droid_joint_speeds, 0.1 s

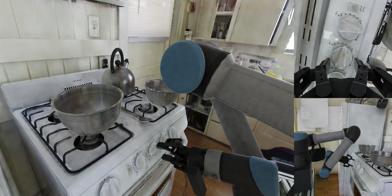R joints -199 -12 138 -285 -89 -105, 472 -11 -43, 89 -28 -36, 41 13 90, 50. Camera 406 381 340, 31 -86 -41, -93 -37 6

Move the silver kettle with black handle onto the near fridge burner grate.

[-0.01, -0.13, 0.14, 0.03, 0.00, 0.08, 0.41]
